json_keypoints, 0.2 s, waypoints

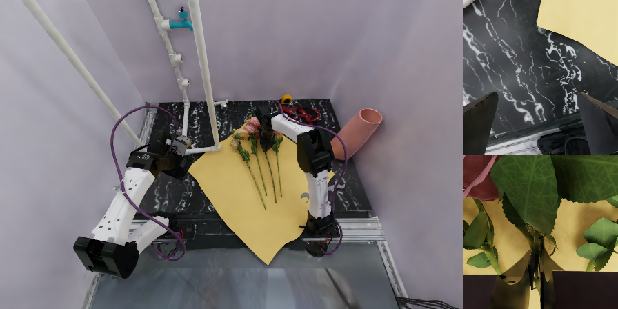R 401 -134 19, 19 0 -98, 1 -100 1, 5. L 218 277 160, 48 -7 -87, -43 -89 -16, 86. Camera -122 25 852, 51 2 -86, 0 -100 -2
{"right": {"points": [378.2, -133.4, 137.2, 401.0, -121.7, 19.3, 401.2, -146.3, 19.4]}, "left": {"points": [160.7, 286.2, 264.6, 195.4, 230.3, 151.1, 241.2, 324.5, 168.4]}}

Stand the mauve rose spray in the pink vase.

{"right": {"points": [372.7, -133.0, 147.5, 394.3, -123.0, 29.5, 394.6, -143.0, 29.5]}}
